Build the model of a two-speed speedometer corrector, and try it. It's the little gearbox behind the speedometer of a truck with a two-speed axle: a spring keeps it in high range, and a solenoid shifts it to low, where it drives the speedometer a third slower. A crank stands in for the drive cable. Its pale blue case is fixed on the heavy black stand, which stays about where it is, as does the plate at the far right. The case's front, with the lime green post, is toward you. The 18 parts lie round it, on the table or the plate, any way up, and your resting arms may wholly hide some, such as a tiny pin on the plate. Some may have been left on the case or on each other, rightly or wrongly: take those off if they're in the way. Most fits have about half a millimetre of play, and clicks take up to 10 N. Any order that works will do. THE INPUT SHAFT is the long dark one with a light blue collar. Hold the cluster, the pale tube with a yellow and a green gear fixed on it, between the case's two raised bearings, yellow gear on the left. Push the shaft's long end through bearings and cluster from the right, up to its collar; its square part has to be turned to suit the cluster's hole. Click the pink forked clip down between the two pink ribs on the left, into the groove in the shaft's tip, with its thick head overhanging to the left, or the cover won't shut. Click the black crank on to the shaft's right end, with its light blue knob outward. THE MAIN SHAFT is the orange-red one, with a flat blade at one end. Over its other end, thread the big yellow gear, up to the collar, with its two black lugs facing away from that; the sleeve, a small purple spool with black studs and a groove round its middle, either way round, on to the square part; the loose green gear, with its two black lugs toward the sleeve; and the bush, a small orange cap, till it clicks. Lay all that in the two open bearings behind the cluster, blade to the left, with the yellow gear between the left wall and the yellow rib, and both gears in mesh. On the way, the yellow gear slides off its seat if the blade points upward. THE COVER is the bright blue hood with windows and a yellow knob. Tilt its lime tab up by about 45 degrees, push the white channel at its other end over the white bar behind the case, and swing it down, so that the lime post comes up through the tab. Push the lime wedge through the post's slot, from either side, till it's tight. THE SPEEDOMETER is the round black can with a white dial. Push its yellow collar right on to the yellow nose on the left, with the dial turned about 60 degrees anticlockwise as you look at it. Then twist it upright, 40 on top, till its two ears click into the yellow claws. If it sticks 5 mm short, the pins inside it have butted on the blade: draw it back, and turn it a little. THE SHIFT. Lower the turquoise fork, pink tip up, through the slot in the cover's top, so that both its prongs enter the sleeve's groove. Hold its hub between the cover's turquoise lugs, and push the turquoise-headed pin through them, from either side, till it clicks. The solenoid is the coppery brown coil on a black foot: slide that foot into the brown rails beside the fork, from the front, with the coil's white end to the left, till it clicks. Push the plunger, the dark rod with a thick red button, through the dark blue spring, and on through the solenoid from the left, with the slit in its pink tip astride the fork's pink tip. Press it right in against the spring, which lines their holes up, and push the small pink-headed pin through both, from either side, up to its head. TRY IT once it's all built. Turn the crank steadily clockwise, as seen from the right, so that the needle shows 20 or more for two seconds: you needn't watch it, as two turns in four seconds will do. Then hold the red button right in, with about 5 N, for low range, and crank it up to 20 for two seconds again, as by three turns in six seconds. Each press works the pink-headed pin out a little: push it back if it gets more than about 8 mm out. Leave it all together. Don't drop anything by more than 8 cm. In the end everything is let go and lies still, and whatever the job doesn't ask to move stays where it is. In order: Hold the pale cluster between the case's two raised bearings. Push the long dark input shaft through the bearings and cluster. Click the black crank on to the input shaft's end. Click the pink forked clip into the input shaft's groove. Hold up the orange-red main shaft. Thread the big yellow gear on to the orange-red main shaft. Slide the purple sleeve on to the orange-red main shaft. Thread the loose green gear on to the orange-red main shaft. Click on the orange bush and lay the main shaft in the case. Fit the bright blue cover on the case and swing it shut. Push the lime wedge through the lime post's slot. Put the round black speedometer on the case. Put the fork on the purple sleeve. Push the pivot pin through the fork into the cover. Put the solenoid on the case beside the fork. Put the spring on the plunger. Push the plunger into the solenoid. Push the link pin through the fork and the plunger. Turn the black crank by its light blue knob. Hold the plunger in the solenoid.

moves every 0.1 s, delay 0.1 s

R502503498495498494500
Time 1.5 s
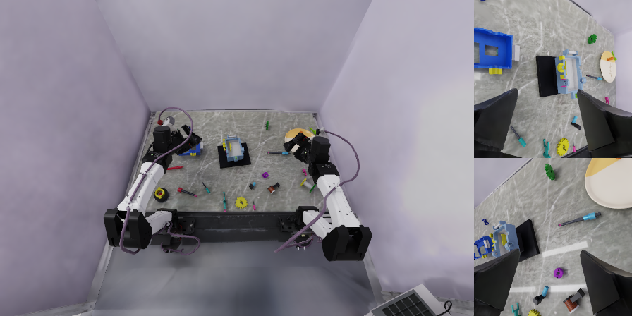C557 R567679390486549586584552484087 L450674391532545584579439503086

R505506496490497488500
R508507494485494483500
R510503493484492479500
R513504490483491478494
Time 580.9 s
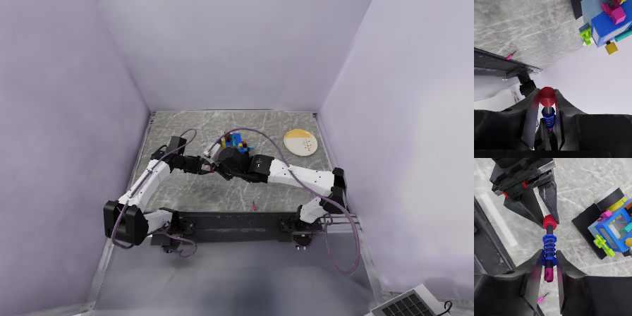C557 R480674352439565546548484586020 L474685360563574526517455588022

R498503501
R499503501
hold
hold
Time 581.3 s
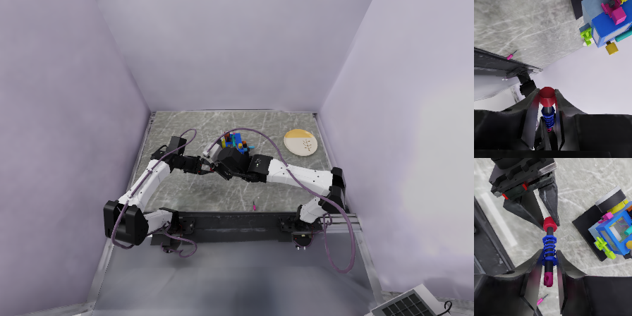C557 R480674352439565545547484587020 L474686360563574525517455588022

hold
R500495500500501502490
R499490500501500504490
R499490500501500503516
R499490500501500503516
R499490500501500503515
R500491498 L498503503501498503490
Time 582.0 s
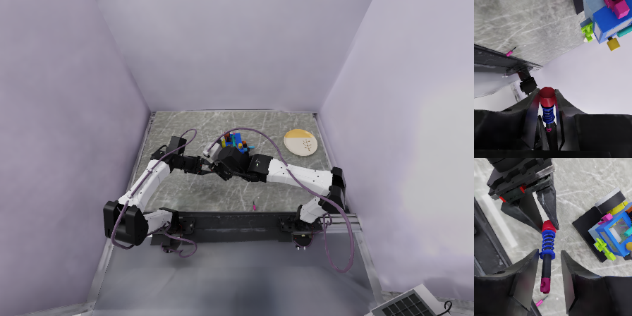C557 R479674353438564545547484587035 L475684359566571524517455588022

R500492497 L496505505500497504490
R501493497 L496505505500497504490
R501493497 L495505506500497504490
R503488494 L496505505500497503490
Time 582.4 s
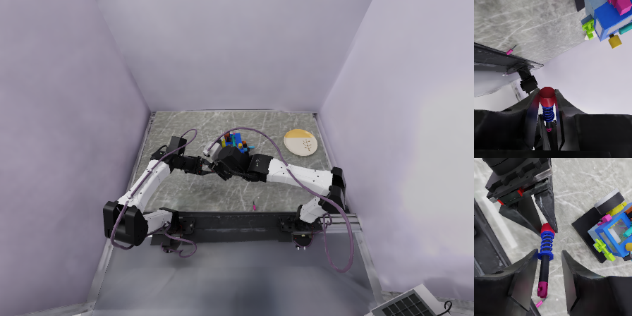C557 R479674353438564546548484587035 L475684359565572524518455587022

R505483492 L497503504500498503490
R510471488 L498502503
R515459485 L499501503
R518451483499502502500
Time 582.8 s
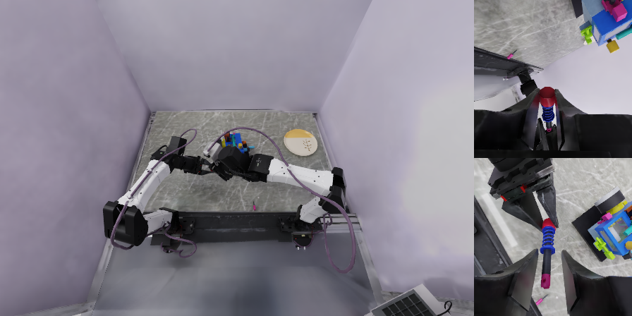C557 R480671351438565545546484587035 L474685360563574526518454587022

R522452483498503502500
R528470484491508498500
R534489483485512494500
R538506483480516491500
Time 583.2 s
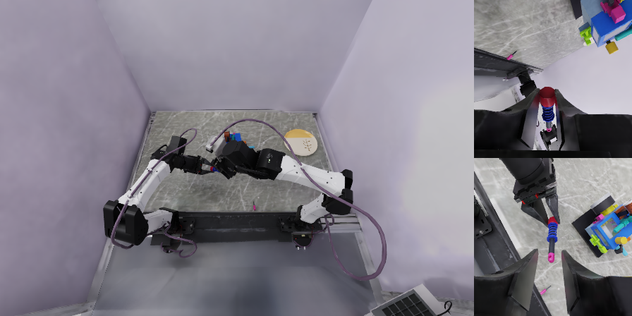C557 R484658347437564544549489587035 L474685360562574525518455587022

R540517482477518490500
R540527482476520489500 L495491496507498502490
R539532482476520490500 L491483494515496505490
R539536484477521491500 L486476493522495507490
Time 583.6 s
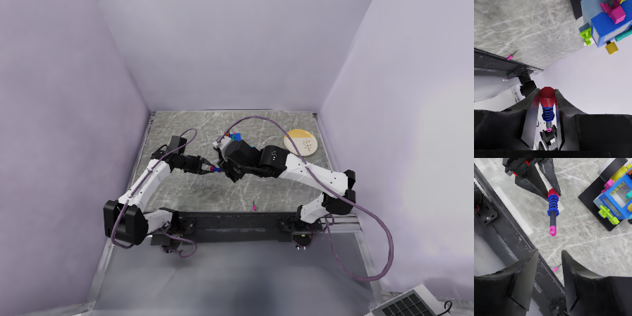C557 R494664343451578538562501578035 L473683360560573531517449585022

R540541485477521491500 L485474493525494508490
R533532487482517492500 L487486495517494507490
R530529487484516493500 L487493500515493508490
R528529487485516494500 L487496503515492508490
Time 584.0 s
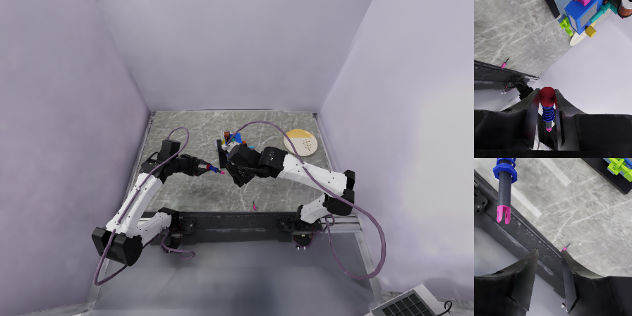C557 R501674341462587532573507568035 L470675358555568548517435574022

R527529488486515494500 L488497504514493507490
R529533488486516493500 L487494506516492507490
R527534488486517493500 L486495510517490507490
R526532489487516494500 L487498512516491506490
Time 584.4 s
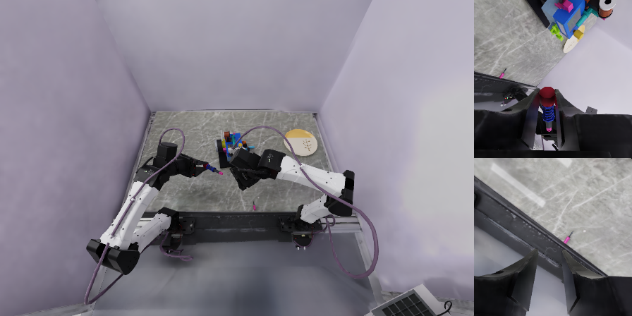C557 R508684338472593525581509558035 L467671358548564560517426565022

R524533489487517494500 L486497515518489505490
R522534490487518494500 L485495519520488505490
R519530490489517495500 L488496519518489505490
R519533490489518494500 L487494522520488504490
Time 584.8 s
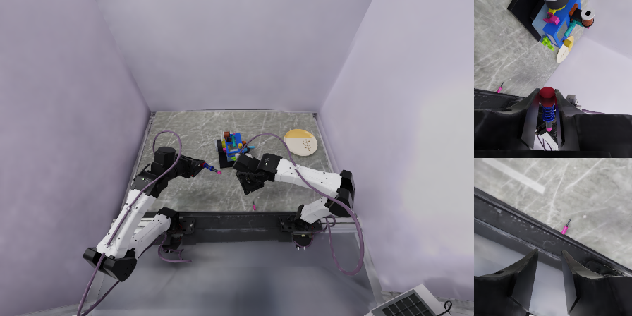C557 R514696336482597517589508544035 L464669359540557572517418555022

R519535490489519493500 L486493526521486504490
R517531491490518493500 L487495525519487503490
R518535490489519491500 L487493528520486502490
R516538489488520490500 L486492532522484502490
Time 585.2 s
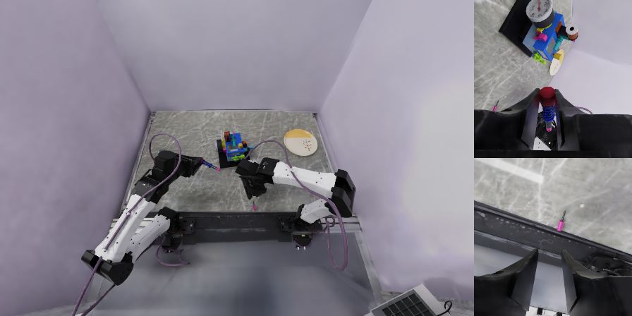C557 R519706334490599511596506528035 L460669365529546584515411544022

R515534490489517491500 L488494528520486501490
R514535489491515491500 L487493531522484500490
R510533489493513493500 L485490536524481499490
R508525491495509494500 L485494543526478499490
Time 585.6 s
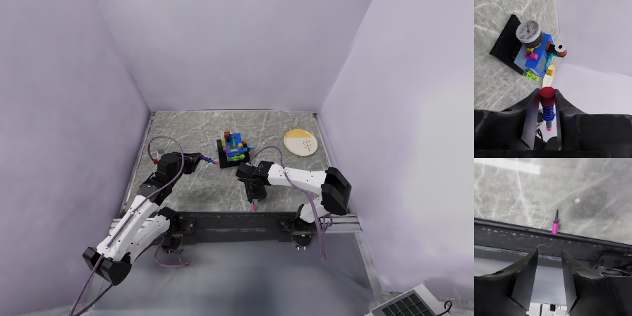C557 R522715332496600505598503517035 L458670371518536591512407534022

R507517493496507495500 L485496548526476499490
R505507495497504496500 L486498551526475498490
R506503496498503497500 L486500551525474497490
R509503494497503495500 L487492538523479496490
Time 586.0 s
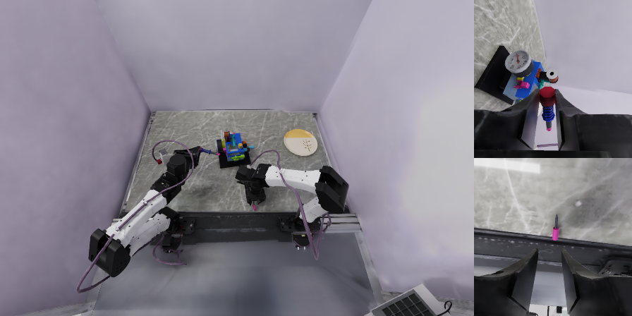C557 R521718332497600504599503513035 L455677385499523597510403523022

R510503494497503495500 L489489533523480495490
R509503494497502495500 L489484528523481494490
R509503495498501495500 L491489525520483494490
R508502495498501496500 L491497519516485496490
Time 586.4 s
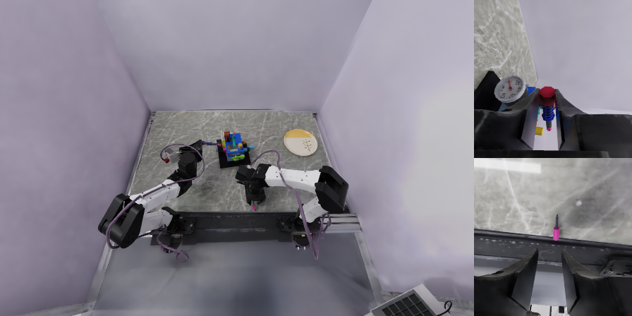C557 R522719331499600503599501511035 L455681397484512598506401513022

R506501497499500497500 L490493513515486495490
R504500499 L492491510514488496490
L493490505511491497490
L494488504510492497490
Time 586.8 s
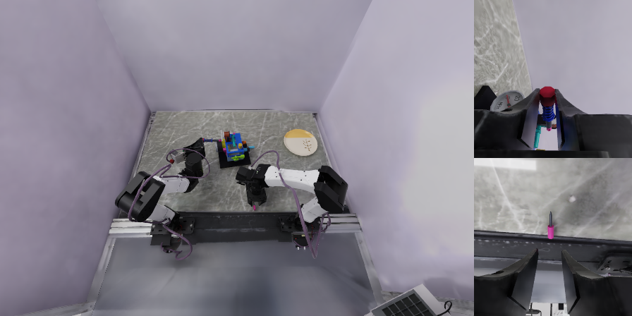C557 R523719330501600501599498511035 L454685402475506597504400507022

L495486503509493497490
L496489504508494498490
L497492504507495498490
L498492504506495498490
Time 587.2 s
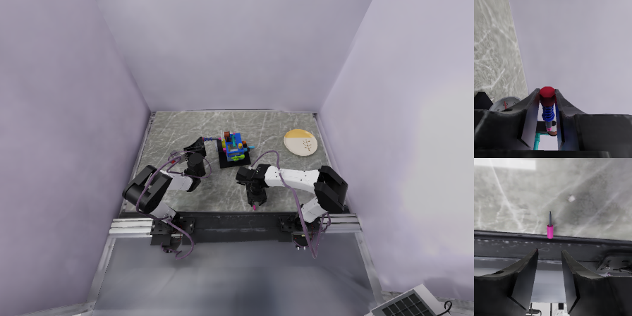C557 R523719330501600501599498511035 L454685403471503596502400503022

L498492505506494498490
L498491504506495498490
L498491502505496499490
L497491499505497499490
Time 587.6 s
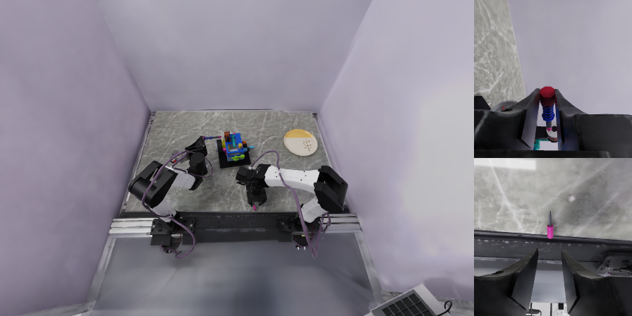C557 R523719330501600501599498511035 L454686405468501595501400502021

L497489498505497499490
L498490498504498499490
L498492498503498500490
L499492498503498500490
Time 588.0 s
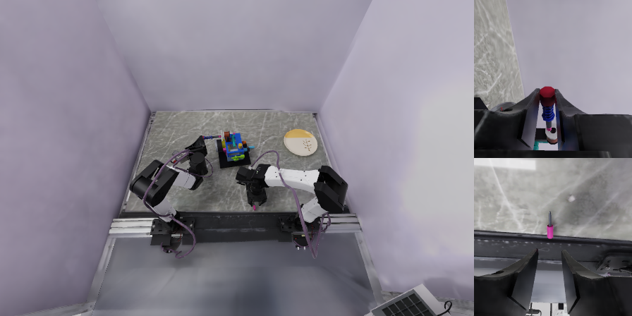C557 R524719330501600502599498511035 L454685405467500594500400500021

L499492498503499500490
L499494498
L499496499
hold
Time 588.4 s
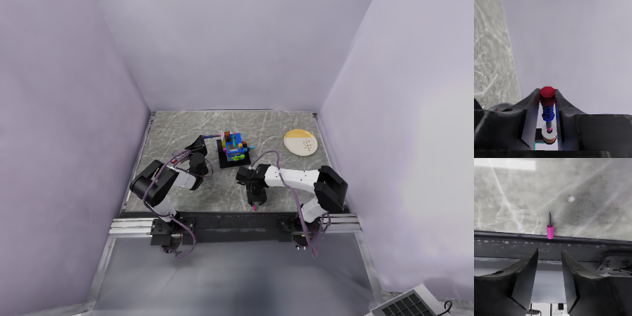C557 R524719331502600502599498511035 L453683405466498594500400498021

hold
hold
hold
R499499503493500499500
R499497506486500497500
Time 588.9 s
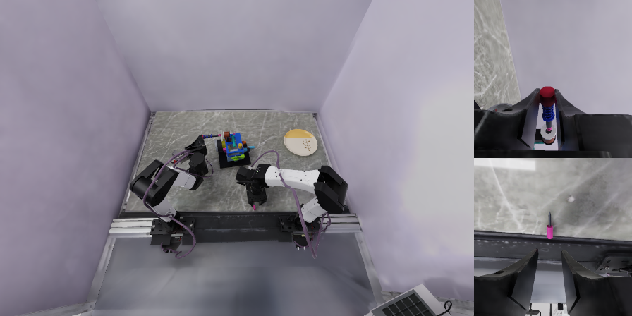C557 R524719331502600502599498511035 L453683405466497594501400497021

R498495509479500497500
R497491510475500498500
R499491502480499500500
R500491496479499501500
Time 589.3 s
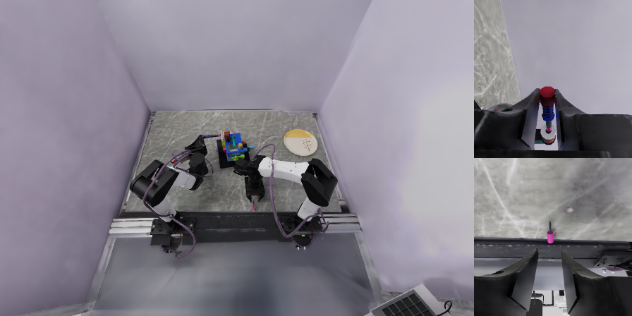C557 R523720337505599486599496509035 L453683405466497594501400497021

R501492494477499502500
R499495493479500501500
R499499493484501502500
R500500488489500502500
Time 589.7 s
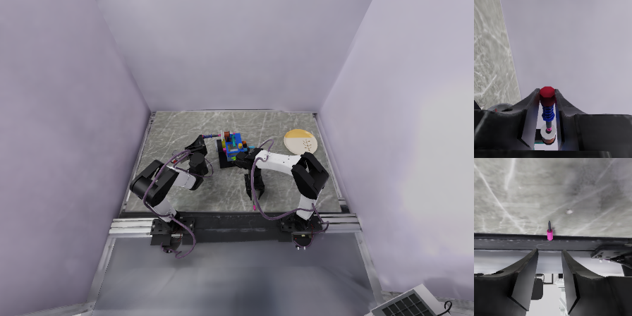C557 R523720337506596471600497509035 L453683405466497594500400497021

R499500487491501502500
R500503487492501501500 L499502499
R500503488492501500500 L499503500
R499503490493501500500 L499503500
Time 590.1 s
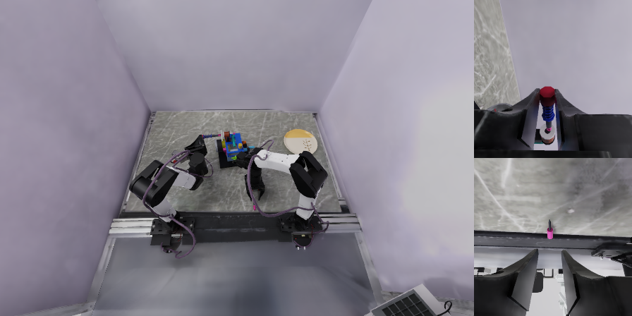C557 R523721336505595468599498510035 L453682405466497594500400497021

R498502492494501501500 L499502500
R498500493495501501500 L499503500
R499500493496501501500 L499502500
R499500493496501501500 L499502499
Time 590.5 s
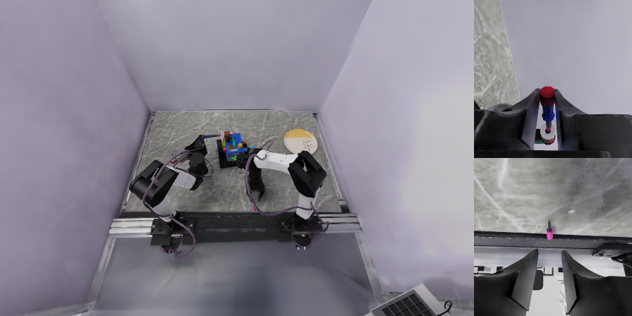C557 R523721335505594466599499510035 L453683405466497594500400497021

R499500494496501500500 L499502499
R499499496497501500500
R500499498
hold
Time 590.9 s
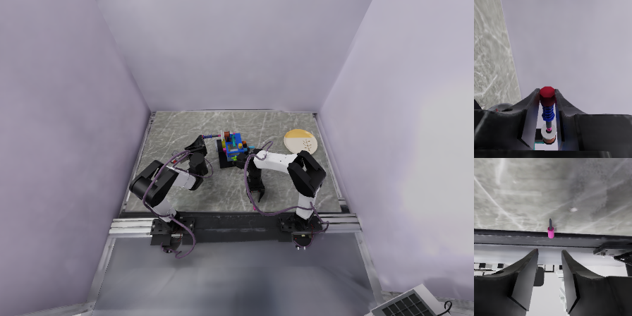C557 R523721334504593464600500509035 L453683405466498594501400498021

hold
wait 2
R501507495
R501513492
R501518490
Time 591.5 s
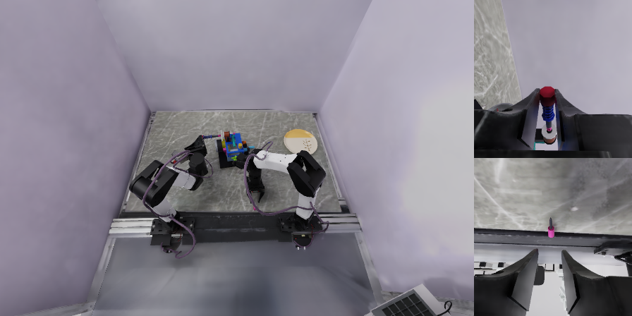C557 R524722333504593463600499509035 L453683405466498594501400498021

R499515494
R496514497
R495514499502502501500
R496514497
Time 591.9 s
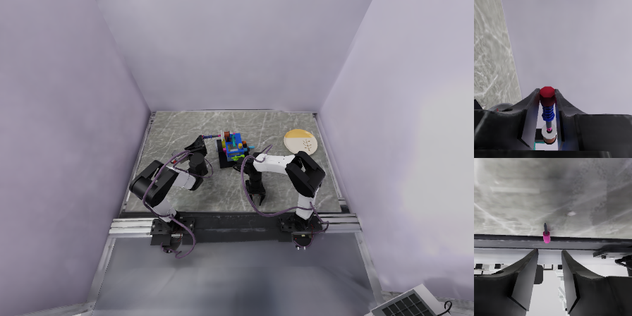C557 R525726330505592462599498510035 L453683405466498594501400498021

R496514497
R495512498
R495512498
R496512498
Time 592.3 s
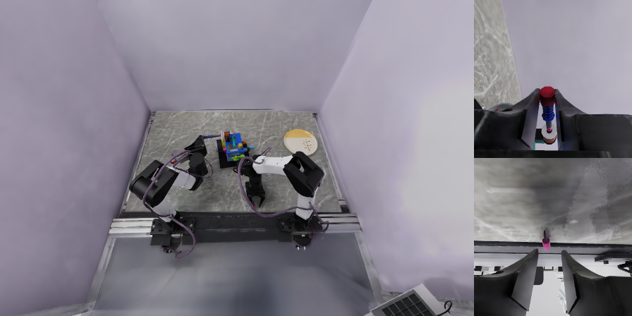C557 R525729329506592462599498510035 L453683405466498594501400498021

R496510498
R496508499
R496506500
R497505500
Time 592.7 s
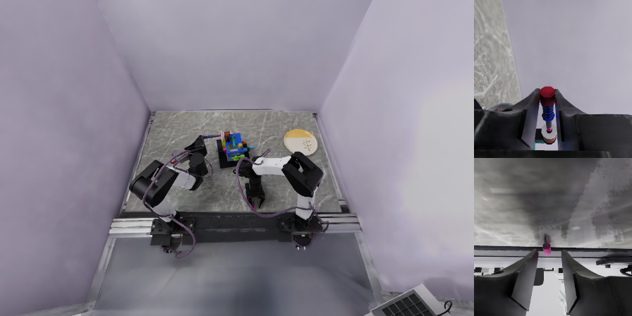C557 R524730329505593463600498510035 L453683405466498594501400498021

R497504500
R498504500
R498503500
R499502500
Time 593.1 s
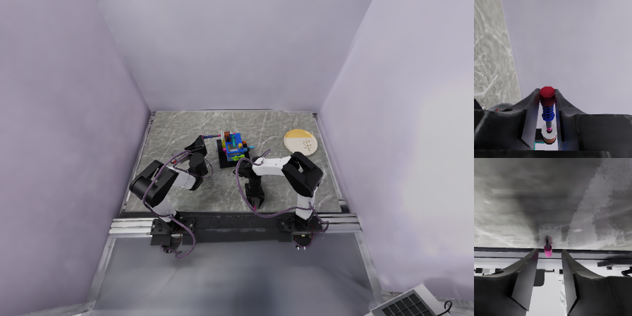C557 R524731329505593463600498509035 L453683405466498594501400498021

hold
hold
hold
hold
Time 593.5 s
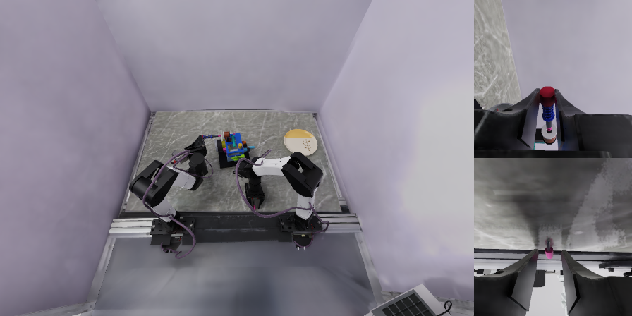C557 R524731329504593463600499508035 L453683405466498594501400498021

R500500500500500500465
R500500500500500500465
R500500500500500500476
R500500500500500500492
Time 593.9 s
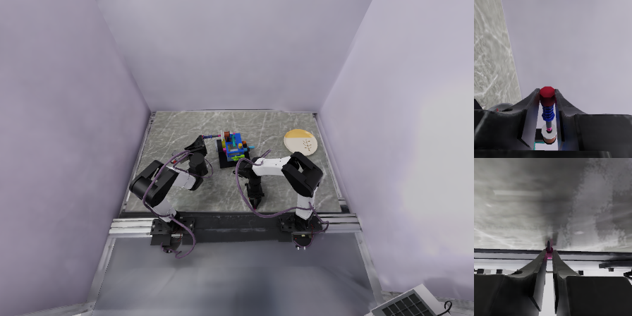C557 R524731329504593463600499508009 L453683405466498594501400498021

R500500500500500500492
R500500500500500500492
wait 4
R500486500
R501473500
R500467502501495506492
R497462505503491512492
R496463507506486519492
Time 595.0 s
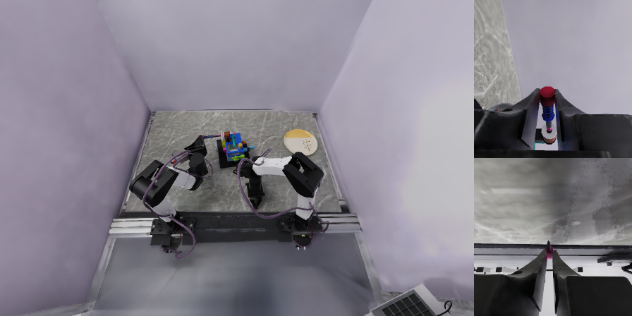C557 R524727328504593463599500510009 L453683405466498594501400498021

R496467508506482521492
R496470509507480522492
R497473509508479522492
R497474509509479522492
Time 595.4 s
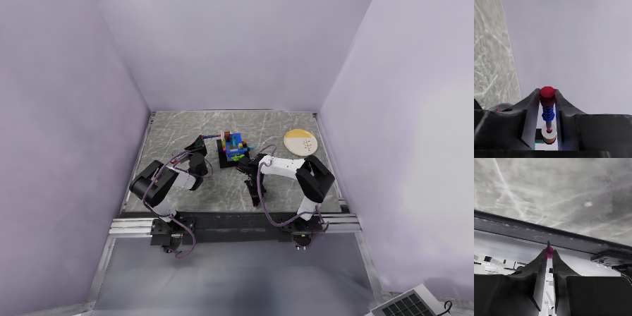C557 R523718329491594467594519528009 L453683405466498594501400498021

R496474510511478522492
R495475511512478522492
R495477511513478522492
R494477512514478522492
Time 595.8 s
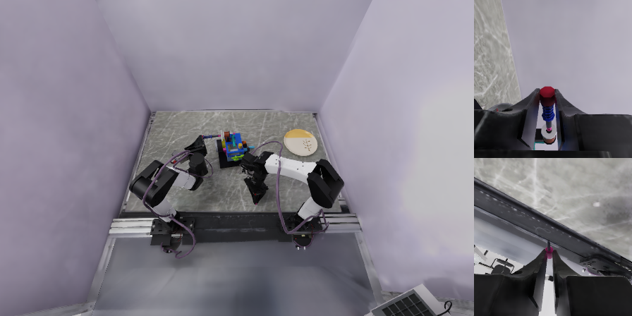C557 R522713330481594471584530544009 L453683405466498594501400498021

R494477513515479523492
R493478514516479522492
R493478514517479521492
R492478515518478521492
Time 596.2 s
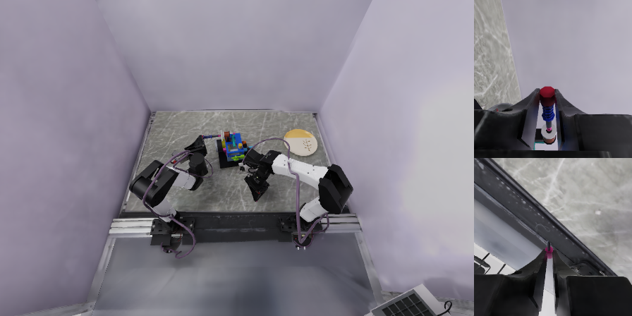C557 R521708332470593477569538562009 L453683405466498594501400498021

R492478515519478521492
R492478516520479521492
R491478516520479520492
R490478517521479520492
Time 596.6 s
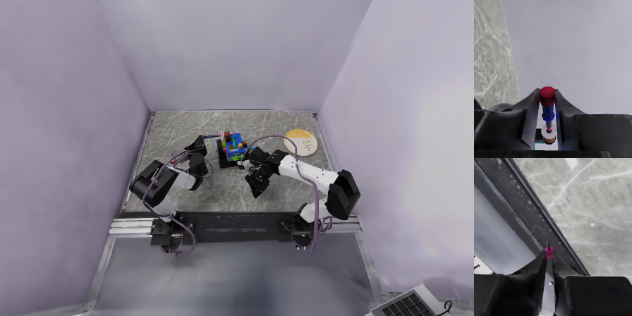C557 R521703334460590482550538578009 L453683405466498594501400498021

R489478518522479520492
R489478519523480520492
R489477519524480519492
R489476519525480519492
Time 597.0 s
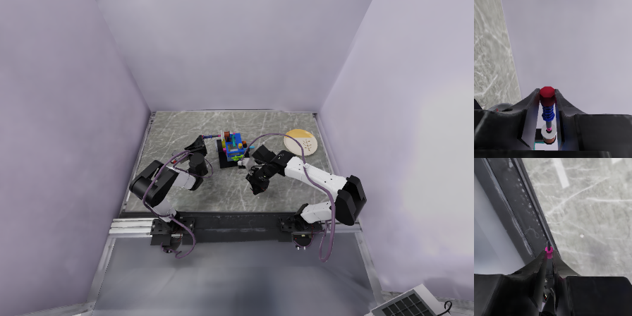C557 R520699337450586488531531590009 L453683405466498594501400498021

R488476520526480518492
R488476520526481518492
R487476521527481518492
R487475522528481517492
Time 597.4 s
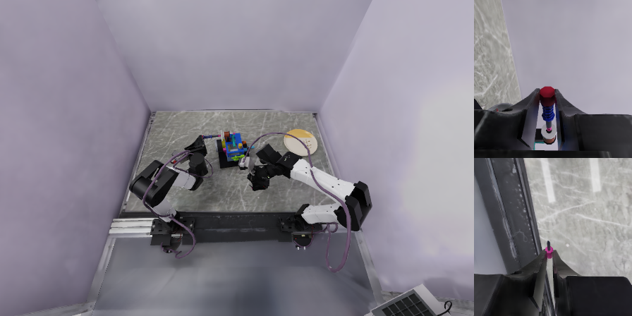C557 R518696340441581494513516598009 L453683405466498594501400498021

R487475522528481517492
R486474523529482516492
R486474523529482516492
R486473524530483516492
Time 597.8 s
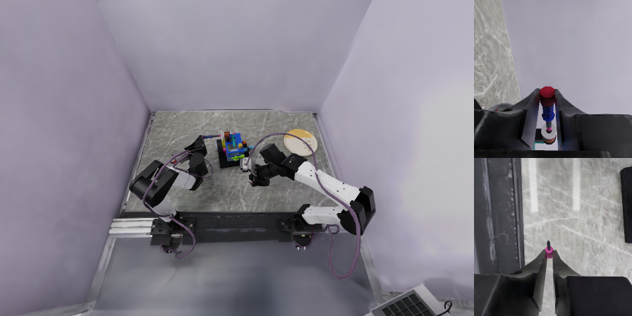C557 R517693344434575499496497600009 L453683405466498594501400498021

R486473524531483516492
R486472525532483515492
R486472525533483515492
R485471526533484515492
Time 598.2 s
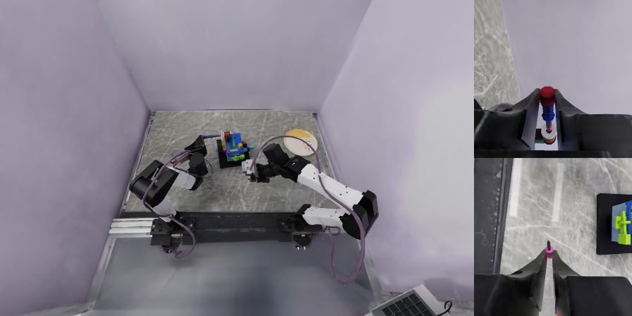C557 R515690348427568505483476596009 L453683405466498594501400498021

R486471526533485514492
R485470527534485514492
R485469528535485514492
R485469529535486513492
